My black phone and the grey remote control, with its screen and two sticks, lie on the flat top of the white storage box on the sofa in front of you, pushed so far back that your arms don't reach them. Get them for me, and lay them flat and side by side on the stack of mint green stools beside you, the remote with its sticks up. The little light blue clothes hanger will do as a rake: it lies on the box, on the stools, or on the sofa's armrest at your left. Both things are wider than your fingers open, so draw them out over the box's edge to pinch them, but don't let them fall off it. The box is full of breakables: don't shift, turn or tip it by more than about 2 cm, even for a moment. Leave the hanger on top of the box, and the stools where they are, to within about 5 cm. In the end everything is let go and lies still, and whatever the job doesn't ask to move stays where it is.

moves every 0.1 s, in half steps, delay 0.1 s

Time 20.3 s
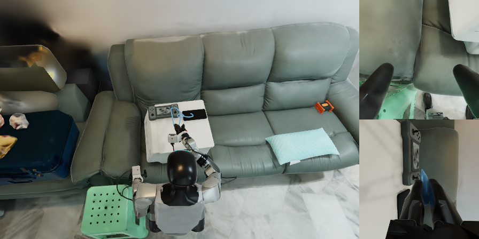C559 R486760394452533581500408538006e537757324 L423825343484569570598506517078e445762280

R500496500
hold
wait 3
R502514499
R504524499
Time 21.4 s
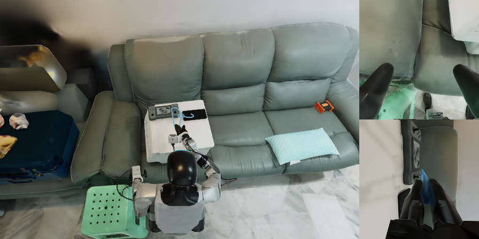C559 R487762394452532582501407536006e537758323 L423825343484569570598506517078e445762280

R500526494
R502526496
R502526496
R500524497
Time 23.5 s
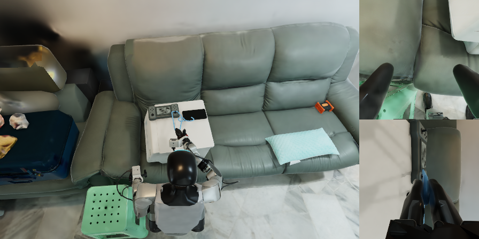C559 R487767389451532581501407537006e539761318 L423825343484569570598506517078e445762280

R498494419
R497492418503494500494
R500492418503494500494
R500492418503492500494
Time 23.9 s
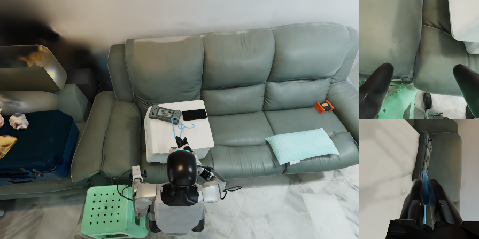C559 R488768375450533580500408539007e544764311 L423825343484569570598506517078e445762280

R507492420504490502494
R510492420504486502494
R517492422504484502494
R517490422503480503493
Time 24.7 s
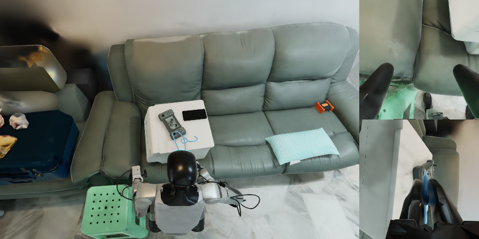C559 R496769349438533571492407537007e562755292 L423825343484569570598506517078e445762280

R534488433502472506493
R537488436502472509493
R538488446502474509493
R535488458502478509493e514392525
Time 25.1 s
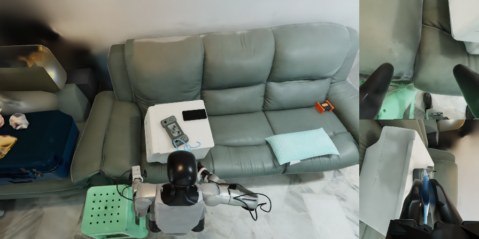C559 R505769338428533561486407534007e572735287 L423825343484569570598506517078e445762280

R530488471502482509493e503422521
R515486487504490507493
R510486494507490505493
R513488491505490503493
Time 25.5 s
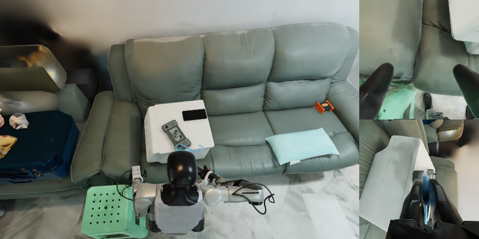C559 R510769332422532554485407534007e573721290 L423825343484569570598506517078e445762280

R518494487504490502494
R514496485503490500494
R511498485503490500494
R511500482501492502494
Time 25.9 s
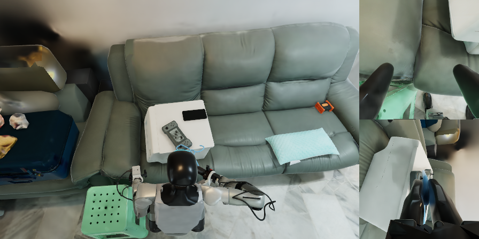C559 R513768331420531552484406531006e573721285 L423825343484569570598506517078e445762280

R511502482498492501494
R510500481498492501494
R505502485498494501494
R501502489
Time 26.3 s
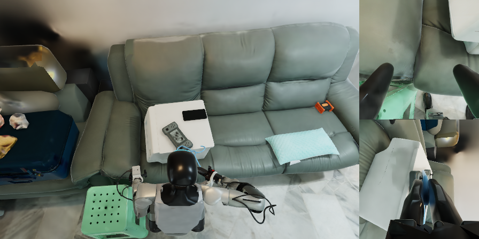C559 R516768330419530550483406530006e573720283 L423825343484569570598506517078e445762280

R498502491
R496502490
R496502490
R496502490
R498500491
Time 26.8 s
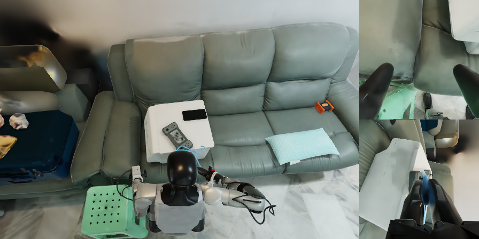C559 R516768330418530549483406529006e573720282 L423825343484569570598506517078e445762280

R498502491
R498502494
R499502496
hold
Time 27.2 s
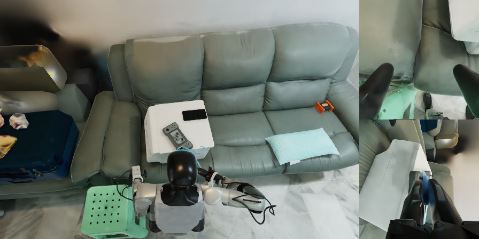C559 R516768329418530549483406529006e573720282 L423825343484569570598506517078e445762280

hold
hold
hold
hold
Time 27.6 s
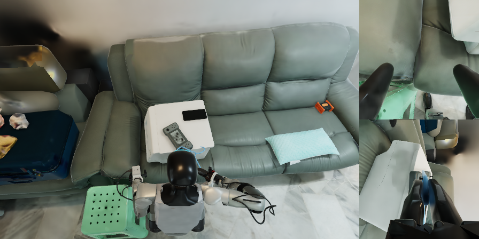C559 R515768329418530548483406530006e573720282 L423825343484569570598506517078e445762280

R511500491
R523500480500498500494
R529500475500496500494
R533500480503494500494
R531498481
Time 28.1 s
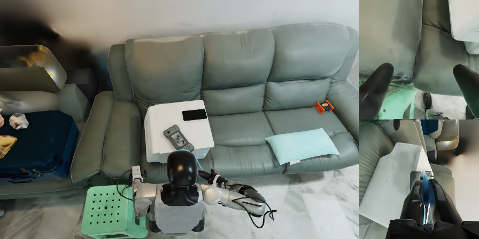C559 R519768325417530546483406531006e573719279 L423825343484569570598506517078e445762280

R528496483
R525496489503500500494
R516496497
R514498498
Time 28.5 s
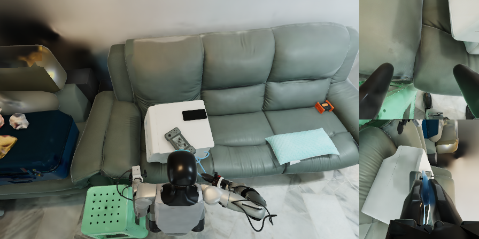C559 R523768321415530543482406530006e572718276 L423825343484569570598506517078e445762280

R514498498
R517498495503502500494
R519498497
R519498497
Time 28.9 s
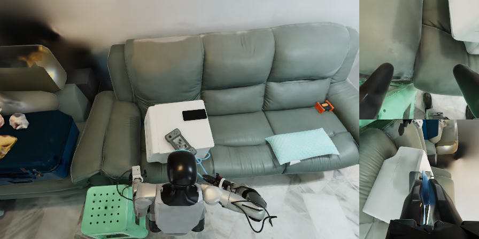C559 R524768319415530543482406530006e572718275 L423825343484569570598506517078e445762280

R514498501
R510498505
R507498508
R507498508
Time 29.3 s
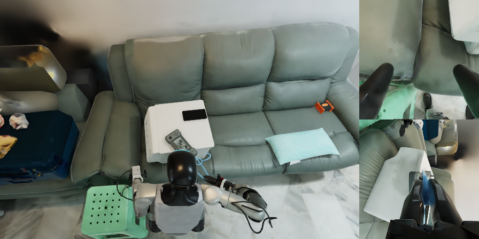C559 R525768318414530542482406530006e571717274 L423825343484569570598506517078e445762280

R507498508
R507498508
R505500506
R505500506
R504500505
hold
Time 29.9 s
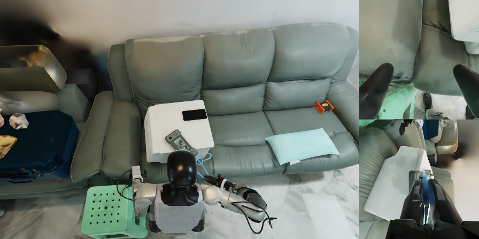C559 R526768318415530543482406530006e571717274 L423825343484569570598506517078e445762280

hold
hold
hold
R499498508508494506494 L517484501506510510481
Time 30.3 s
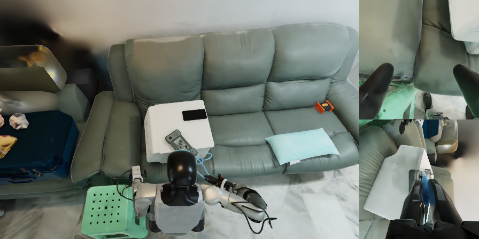C559 R526768319415530544482406529006e571718274 L423825343484569570598506517078e445762280

R499498514516492512494 L535470504516520521481
R506500519521490518494 L549454513522530528489
R512500516524492524494 L553452518525532529500
R509500540512500516494 L547454515521528527500
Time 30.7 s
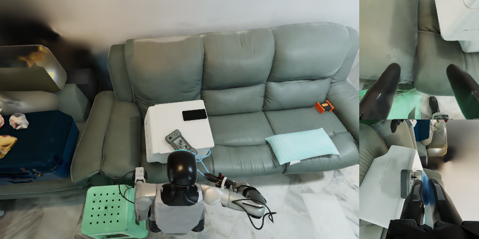C559 R526767322411517542490402517006e573720279 L427821342484562577598517507060e446761276

R505502557498512507494 L546460513520526523500
R499496572493520504494 L542464511518522521500
R496494581491522502494 L540468510517522520500
R496494583491522502494 L539468508516522518500
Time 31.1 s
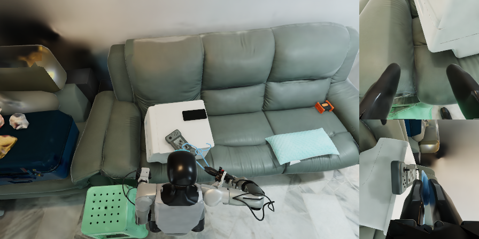C559 R526766332413511547495401515006e574723286 L434814344487551585595530496060e447760272

R496494586490522501494 L538468507514522519500
R499500557492516499494 L527476506512514514500
R498502555490516501494 L525478505512514514500
R497500564490518501494 L530476503513516515500
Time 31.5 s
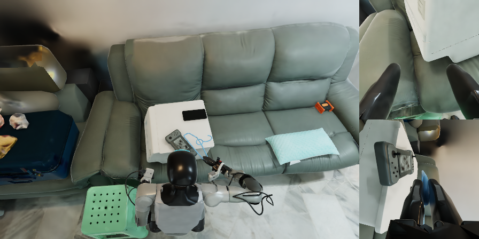C559 R525765345418512556498402519006e573726291 L439810345491544590591540489060e448759270

R494490585493520501494 L537472502513520518500
R498498555492514499494 L527478503509516513500
R499496557492514499494 L527478503510516515500
R498494568493516498494 L530476503513516515500
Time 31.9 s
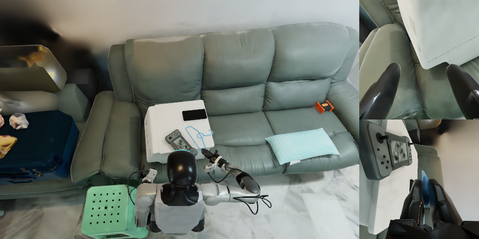C559 R524765356424514564501403524006e573732293 L443806346496537593586549484060e448759269

R496484586494520500494 L537472502516520518500
R499492559493514498494 L528478502511514512500
R502492560493514498494 L528478502509514513500
R501488571496518498494 L531476502510516515500
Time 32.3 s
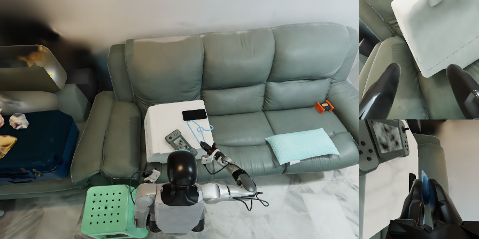C559 R523765368430518569503404528006e571739297 L447802346501530595579558480060e447758269

R498480589497522500494 L534474502513520518500
R501486562497516497494 L527482500509514513500
R504486563497516497494 L528482502512514514500
R502484572496518498494 L532480504513516515500
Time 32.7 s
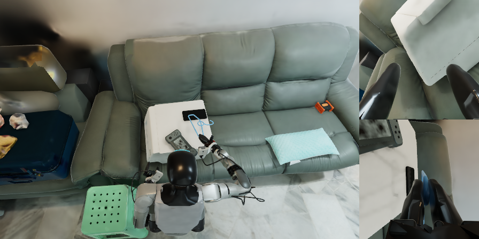C559 R522764379437521575506405532006e567744304 L451799347507525597571566478060e446758268

R500476588497522500494 L540478503513520518500
R501482587493528498494 L546474505517524522500
R504488584492536497494 L552468508520528525500
R505488573490542495494 L556472509522530528500
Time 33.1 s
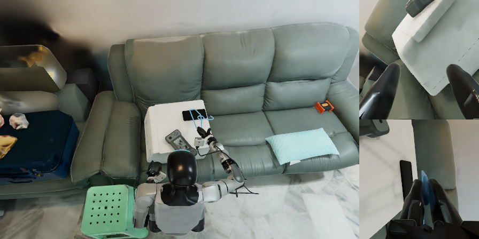C559 R520764392447525581512407536006e561748312 L457795347516518597560576476060e446758269

R502488560490544495494 L556474509522530528500
R502486551490546495494 L559478510521532530500
R498482549492546497494 L558482508521530530500
R505482551492546497494 L559482510523530530500
